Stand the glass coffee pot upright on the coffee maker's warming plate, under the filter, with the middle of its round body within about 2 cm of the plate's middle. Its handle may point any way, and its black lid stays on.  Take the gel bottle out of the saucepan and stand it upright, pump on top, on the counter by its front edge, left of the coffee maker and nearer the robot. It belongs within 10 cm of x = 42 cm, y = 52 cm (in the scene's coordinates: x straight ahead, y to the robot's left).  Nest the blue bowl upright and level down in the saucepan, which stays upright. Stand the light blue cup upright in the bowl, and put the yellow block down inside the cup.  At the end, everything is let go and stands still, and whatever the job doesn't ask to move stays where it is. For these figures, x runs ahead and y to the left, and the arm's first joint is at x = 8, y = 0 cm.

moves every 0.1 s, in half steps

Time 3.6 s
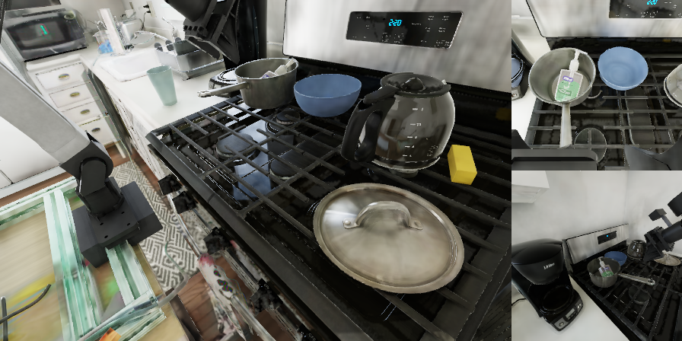C538 R480534391556570544563499422074

R516508531498508502478
R533514564496514506478
R551528596495524510491
R558546610493532517510
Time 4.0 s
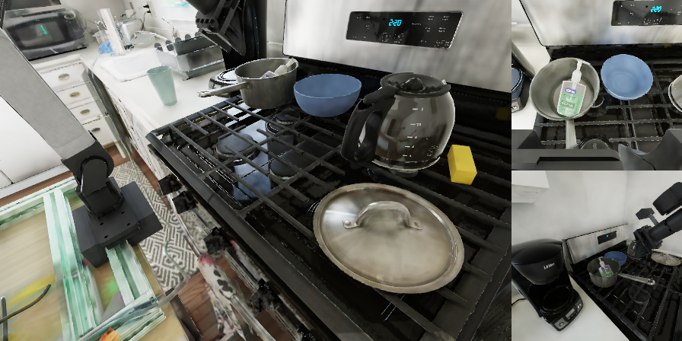C538 R485533400558570543560499420056

R563550616491538517500
R565548615491540515500
R563546614493540513500
R560546610493540513500
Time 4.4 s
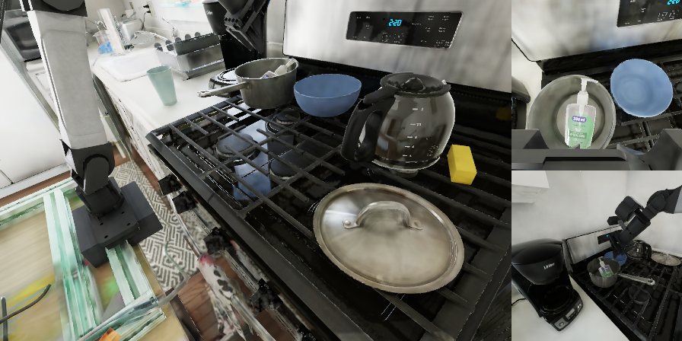C538 R497538423557577529546499411052

R551542590495536510500
R544540579496532506500
R528534548496522504500
R516530529498516502500
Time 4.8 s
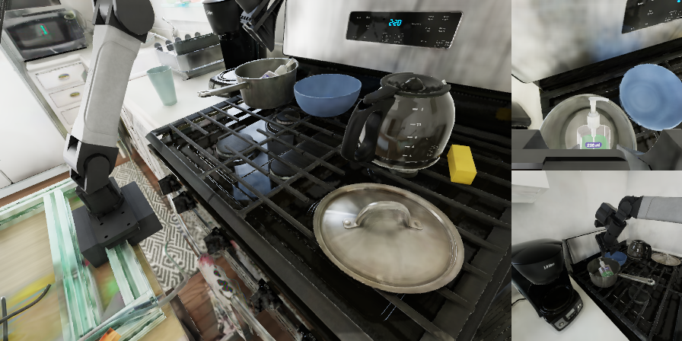C538 R504541435558579521534500406052

R505530512496510504500
R500530506494506504500
R498536504492504505500
R496542502490504507500
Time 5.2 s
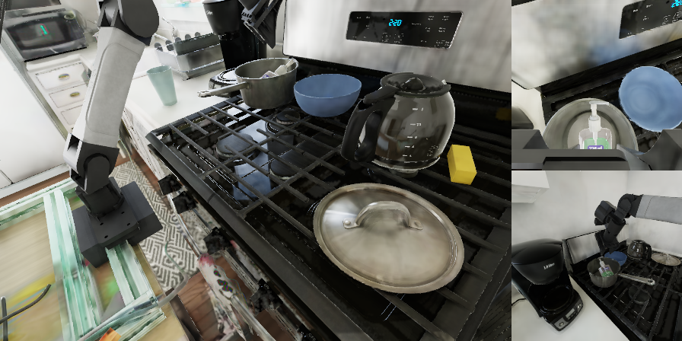C538 R505539435559578521532501405052

R496544502490502507500
R496542504492502507500
R494536502492502505500
R494524500494502502500
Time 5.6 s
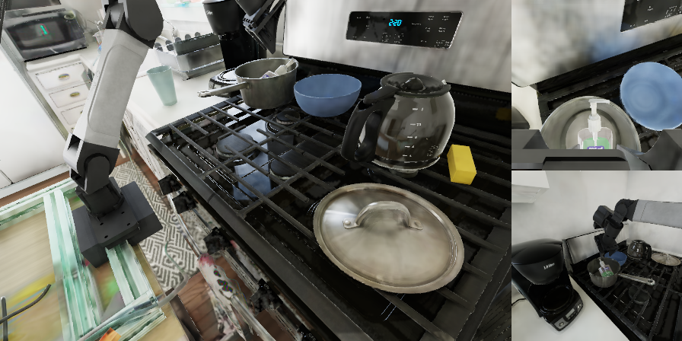C538 R504543436558579518531500405052

R496514498
R498512496
R500512496
R500512496
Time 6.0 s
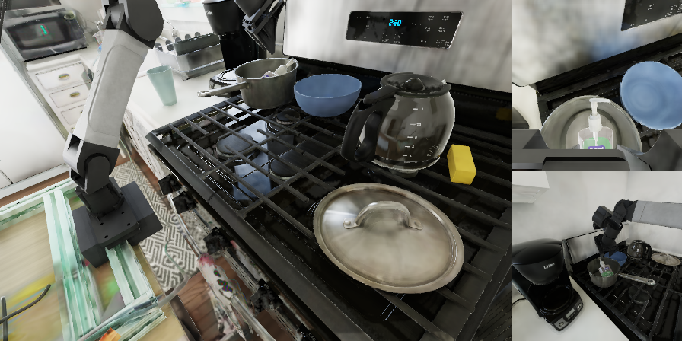C538 R504543436559579518530499405052

R498510496
R500504498
R500500500
R502494500
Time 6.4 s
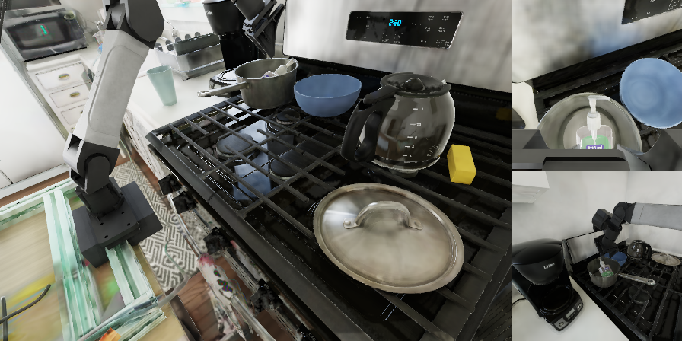C538 R504545436557580516530497405052

R502492502
R502492502
R502492502
R502492502
R502492502
R502492502
R502492502
R502494502
hold
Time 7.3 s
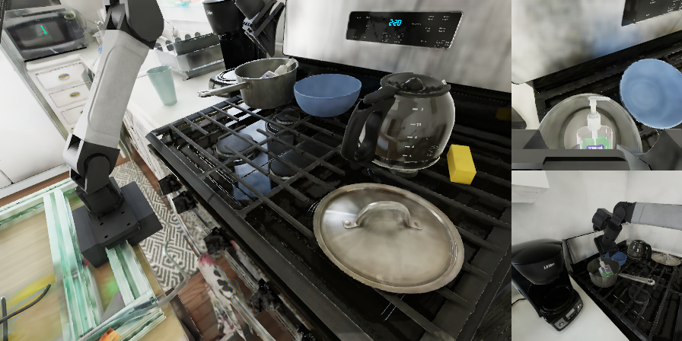C538 R504545436558580516530498405052

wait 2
R513522507502494500500
R523546516502490502500
R523568514496488506500
R521582508493488509500
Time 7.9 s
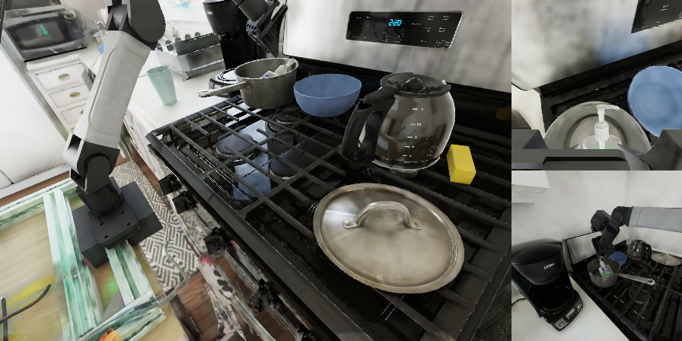C538 R507547441559577522533501406052

R524582502491492509500
R524572494491494509500
R517554493492496507500
R516534495
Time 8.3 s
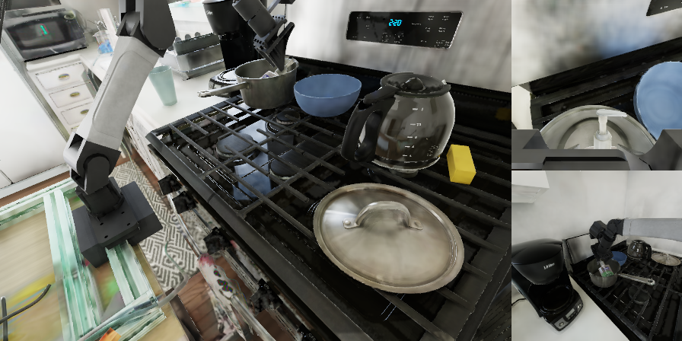C538 R510557441557580520535499406052

R510518495
R508514495
R508514493
R508514493
R508514493
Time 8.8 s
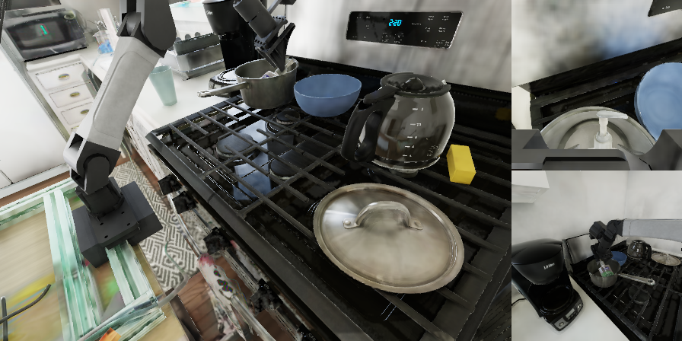C538 R510557441557580520535499406052

R508514493
R506512494
R502508496
R498508498
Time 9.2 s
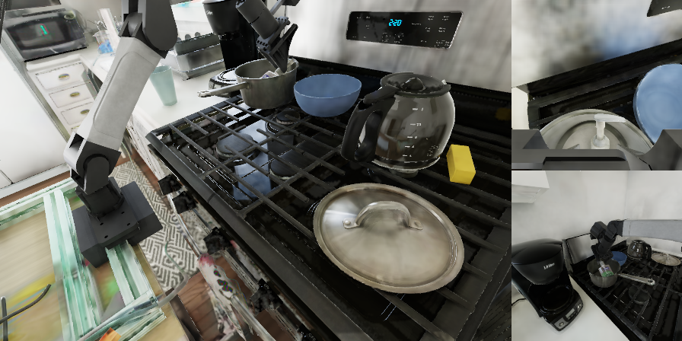C538 R512557441557580521536499407052

R496508498
R496508498
R496508498
R498506498
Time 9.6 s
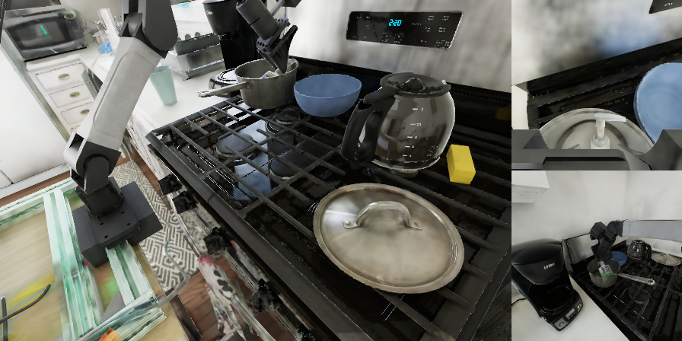C538 R511558441556580521536499407052

hold
hold
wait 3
R502504500
R506510500
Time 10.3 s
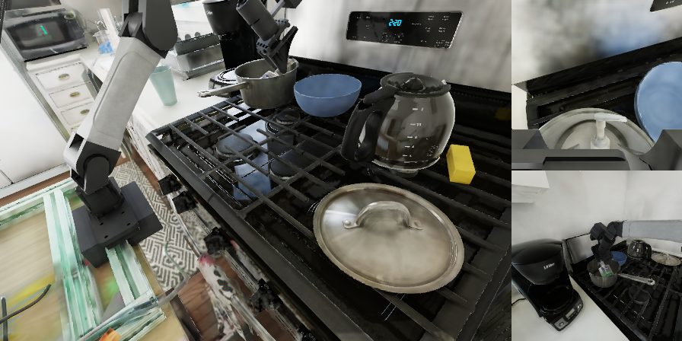C538 R511559441556580521536499407052

R504508498
R504504496
R504500496500500500460
R504498498500500500460
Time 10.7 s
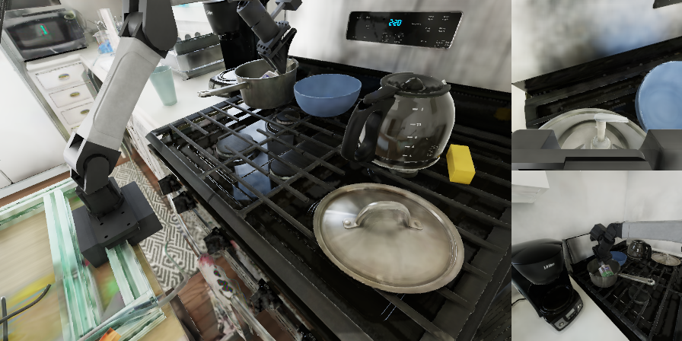C538 R511560441556580520536499407031

R504498498500500500463
R504498498500502500478
R504498498500502500478
R504498498500502500478
R496464498509494487490
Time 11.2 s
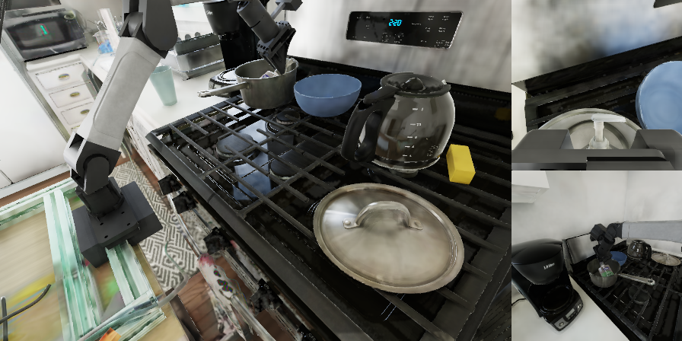C538 R512560441556580521537499407023

R486432499518488475490
R474402496524482468490
R463374493525478464490
R458352499527474458490
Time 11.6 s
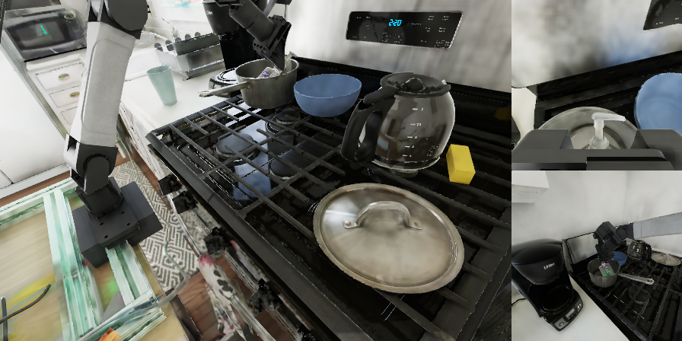C538 R511554440565568533543503410023

R452340502531474456490
R438336509533470453490
R427340516532468451490
R409348523534464449490
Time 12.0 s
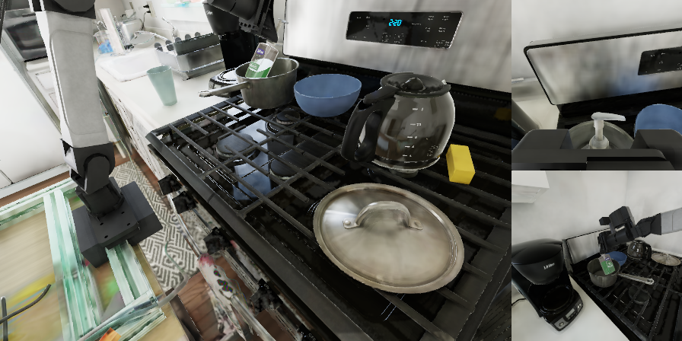C538 R506535441574543552555506416023

R398356526534462449490
R368382538531460454490
R347404550531458456490
R330438561526458466490
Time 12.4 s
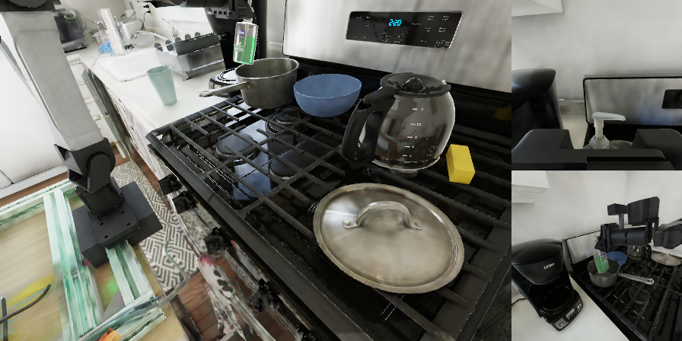C538 R489521450569513571571505430023

R326466563518460475490
R334476565516464479490
R344474564519468481490
R357474569517474483490
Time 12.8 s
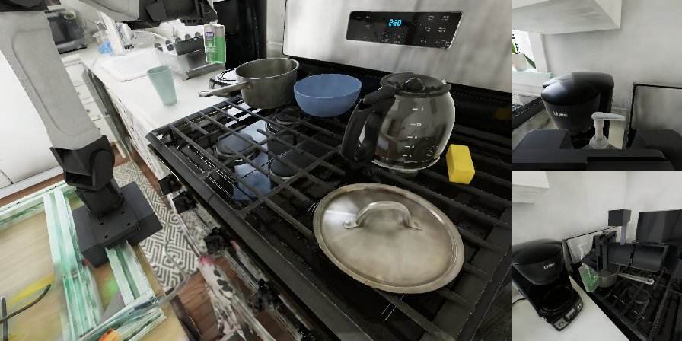C538 R462520463552499585585502448023

R370492578513480487490
R382514587505486492490
R391510596506490494490
R399482602512494493490
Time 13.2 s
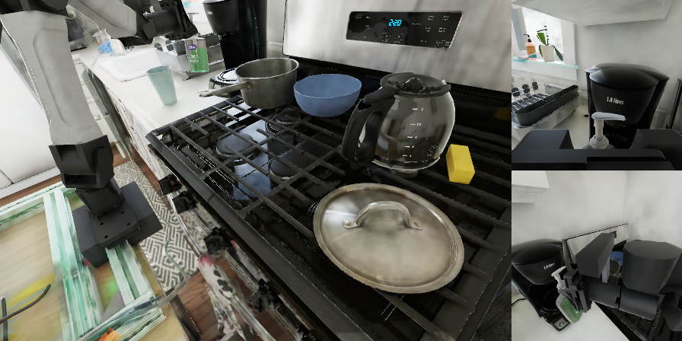C538 R443531479542501591591497458023

R402458604518496495490
R401456600518498497490
R399464596516498499490
R392474580514502501490
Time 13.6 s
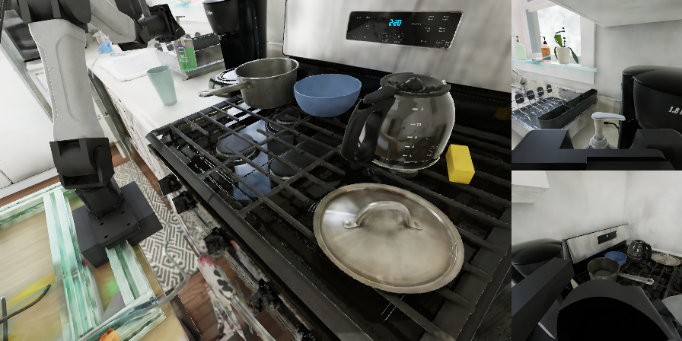C538 R427533497538497592592496462023

R385480567512504501490
R375480544512510501490
R370478526512512503490
R372478504512518503490
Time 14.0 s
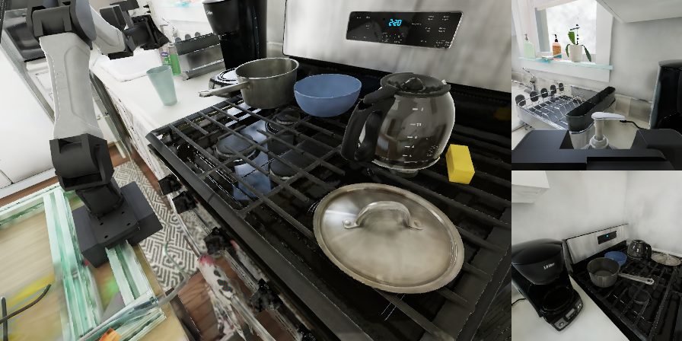C538 R407539506539496592592496461023

R379478489512520503490
R394488480510522505490
R406498475510522505490
R434514473512518505490
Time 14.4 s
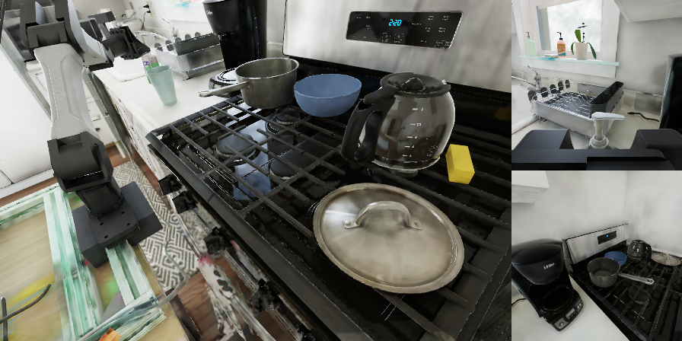C538 R389544504545495589589496455023

R456530471510514505490
R478540474506510504490
R492554475502508502490
R495552480
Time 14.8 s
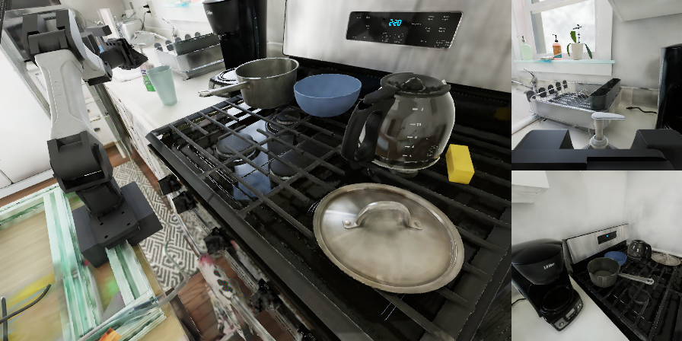C538 R386552502549492587587500451023

R489544487
R485520489
R485502491
R483496491
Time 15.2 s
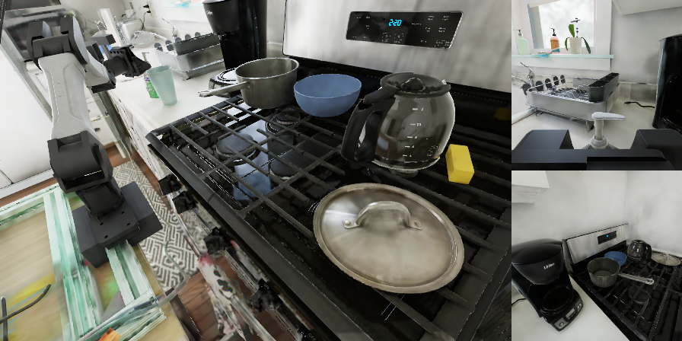C538 R387557501550493586586499450023

R483496491
R483494491
R483494491
R483494491
R485494491
R485496491
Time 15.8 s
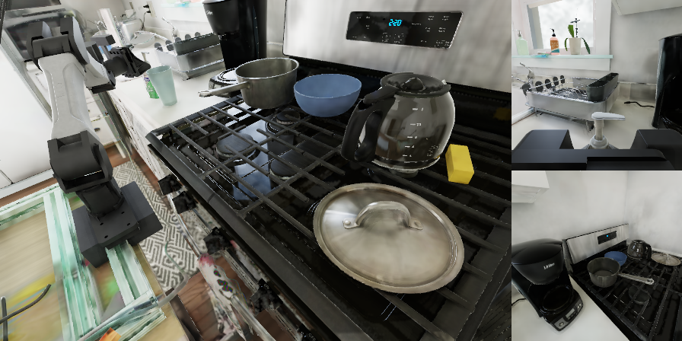C538 R386557501550493586586499449023

R485496493
R490496495
R494496496
R498496498
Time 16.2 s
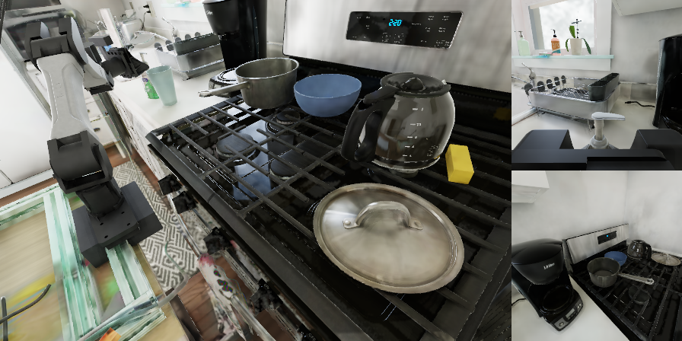C538 R385557500550492586586499450023

R498496498
R498496498
R500494500
R498496500
R500494500
R500496500
R500496500
R500496500
R500496498
R500496498
R500496500
R500496500
R500496500
R500496500
R500496500502500500518
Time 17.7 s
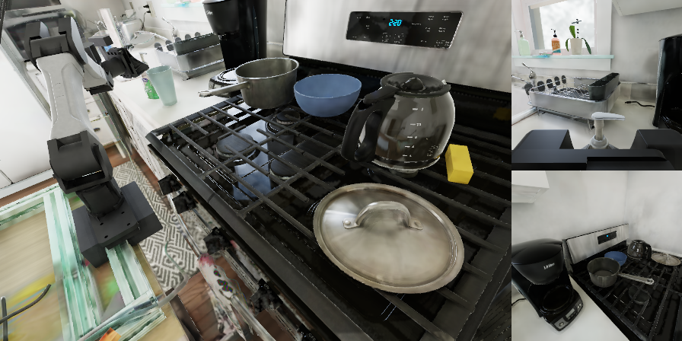C538 R385557500550492586586499450023

R500496500502500500518
R500496500500500500518
R502492502
R504492502
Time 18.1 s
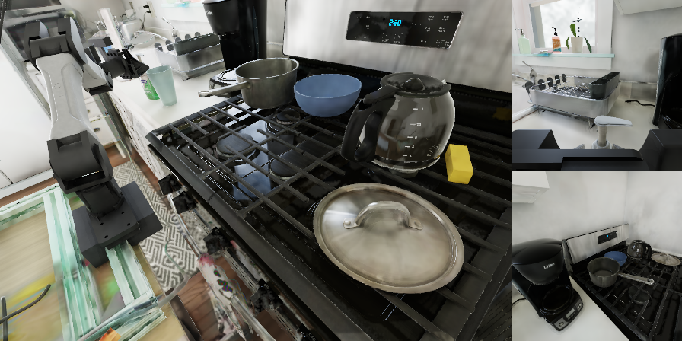C538 R384558500550493586587498450040

R504490504
R490482477
R474476450
R461470433
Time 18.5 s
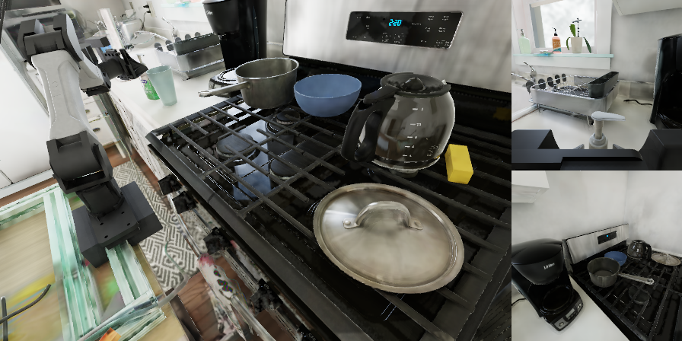C538 R383557495550493587587499450040

R455466429
R466470426500500500500
R484474421496502500500
R521470406484500505500
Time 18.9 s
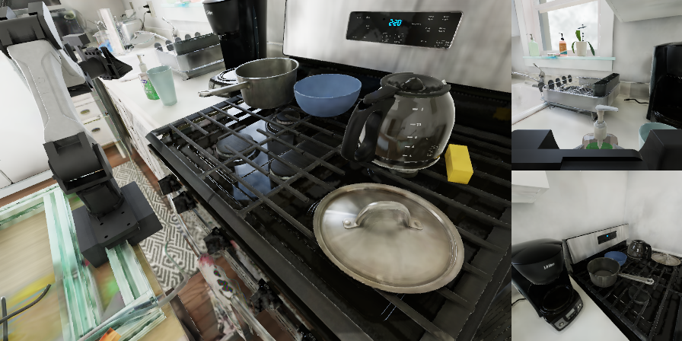C538 R376553482547495588588496453040

R546458392479498510500
R578442388478496522500
R594434393480494530500
R603444404483494535500
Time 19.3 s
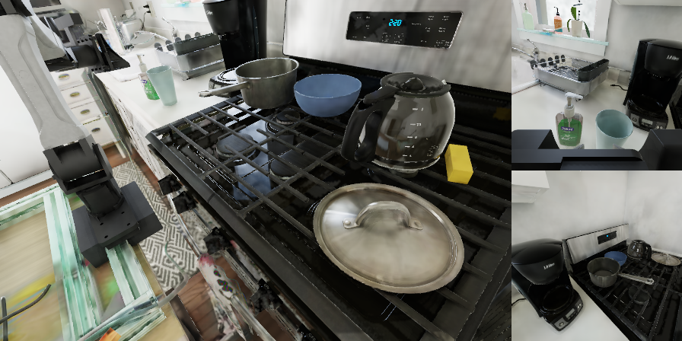C538 R389544459545516588589489456040

R612458417485500537500
R615478429485504535500
R500500500500500500500
R500500500500500500500
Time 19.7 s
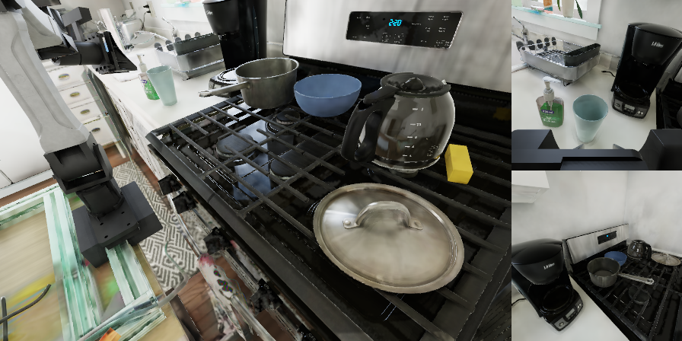C538 R395547451546527585589484457040

R503484510
R511480511
R505484516504502504500
R503486516
R503486516
R513502509517502507500
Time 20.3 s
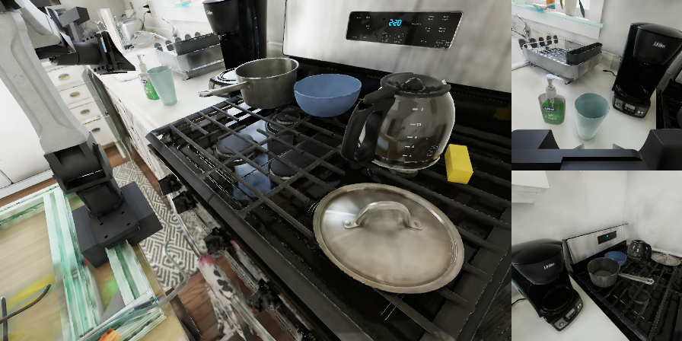C538 R395546451545526585589485458040

R522520504529500510500
R535548487527500508500
R500500500500500500500
R500500500500500500500
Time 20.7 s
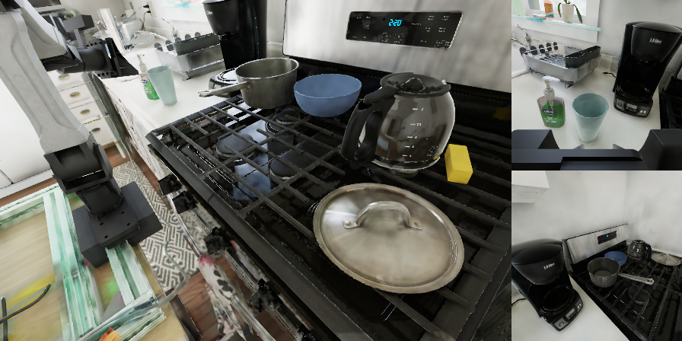C538 R397550449545524586589487457040

R488462523515500507500
R488458527523500510500
R498498506
R498500506
R498500506
R486502523
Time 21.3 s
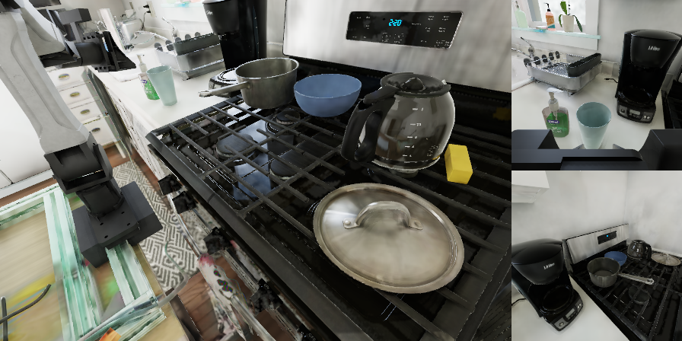C538 R395545452544519588590494456040

R473504540
R468504553
R468508553502500500500
R478514554506500496500
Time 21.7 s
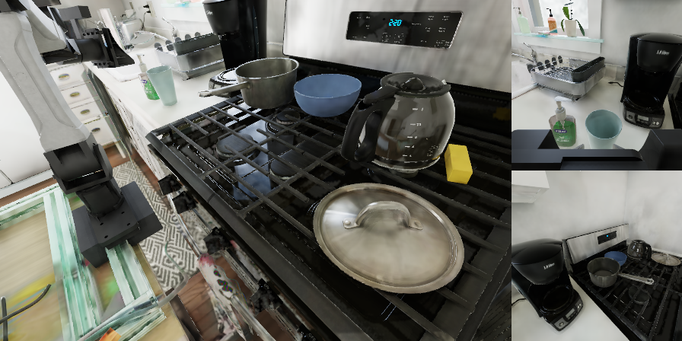C538 R392542460544516588590498456040

R488518557508500493500
R507520560509500489500
R523518560511498485500
R537518563511498483500
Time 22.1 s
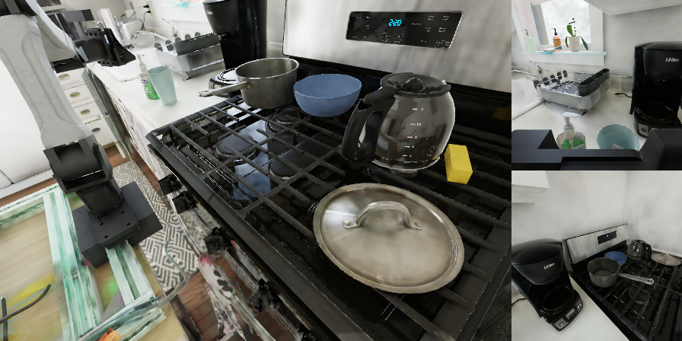C538 R391541469544504590590503456040

R545522565509498481500
R545522567507496481500
R545522567505494484500
R551518564503494486500
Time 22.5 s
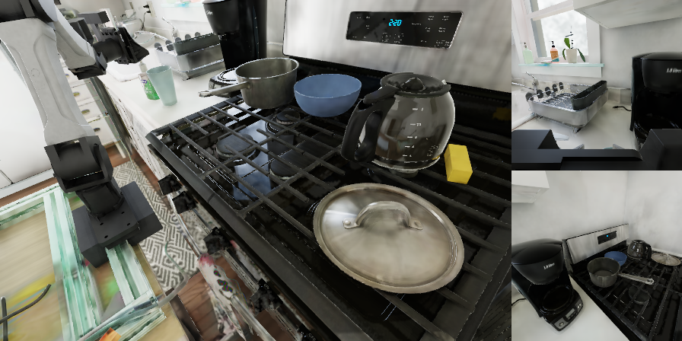C538 R400540478545493589590503456040

R557514564503494488500
R563512559499494490500
R568510557497492492500
R576510548494494494500
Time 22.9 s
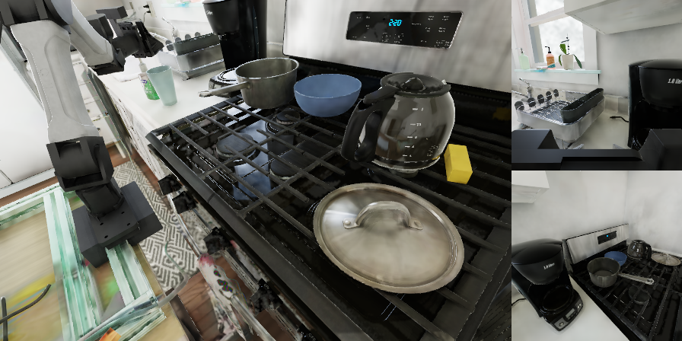C538 R411537486544489589590502456040

R583512542490494497500
R590514517486496501500
R596510495484498503500
R595498457485500509500
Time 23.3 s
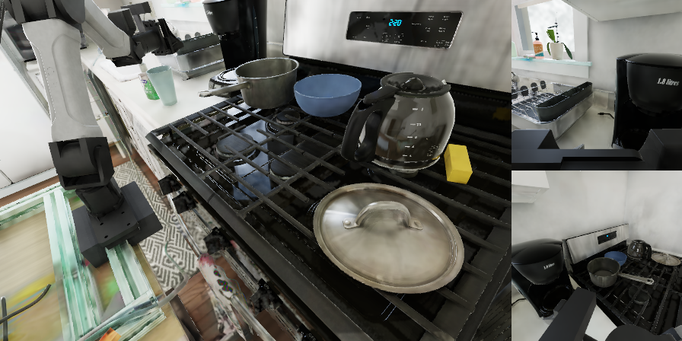C538 R428541487546498589589497454040

R593472425489502513500
R587464403489506515500
R583472397487508515500
R584492393481508517500
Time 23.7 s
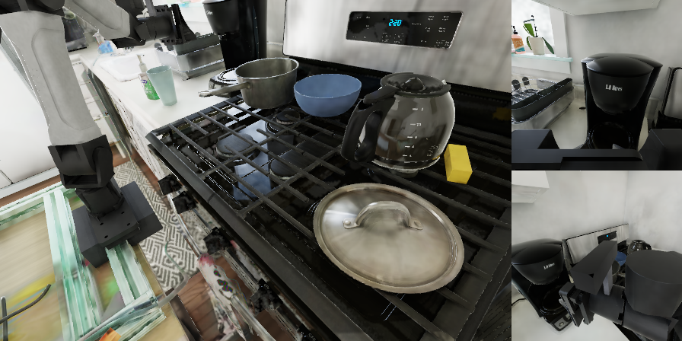C538 R444534472551509586586498449040

R586506393479510520500
R590508393480512522500
R590508393482514523500
R592508391482516527500
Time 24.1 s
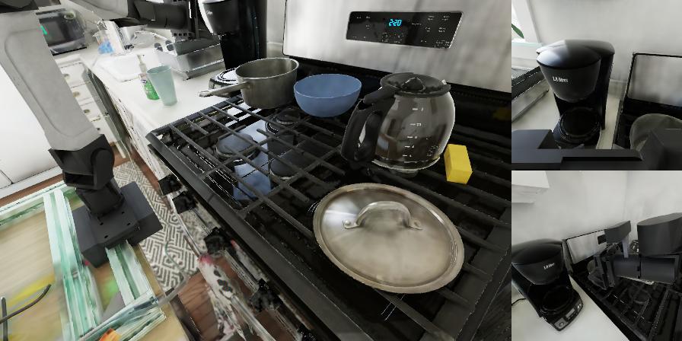C538 R461533453558526577580499440040

R594512391480518532500
R596510392482520533500
R597492400486520531500
R599478406492522529500
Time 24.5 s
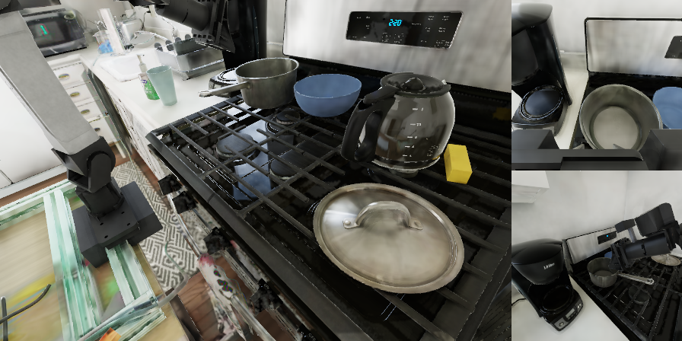C538 R479538431562549561570502428040

R602474410494522529500
R604488416496520526500
R609508424496518526500
R609540432494516527500
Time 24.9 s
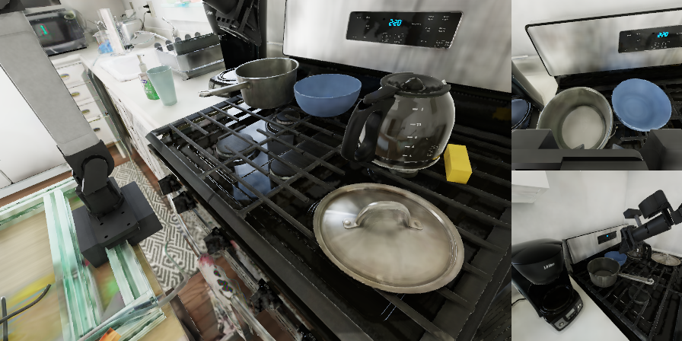C538 R497533414564559549556508418040

R609556436492514529500
R610558444496512524500
R612554447500510520500
R611556450501510518500
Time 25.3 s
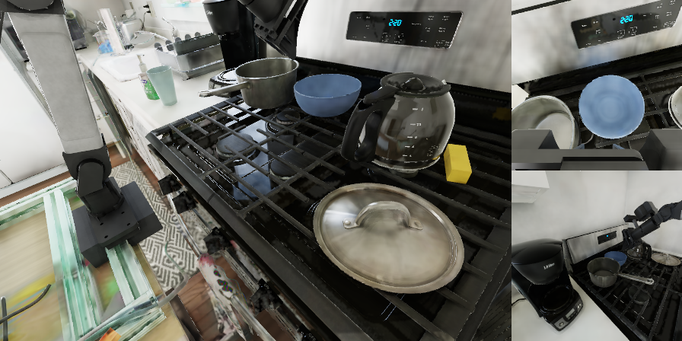C538 R517540403562567541545512411040

R611558452501510518500
R607560454501510518500
R605562454501510518500
R589556459501508516500
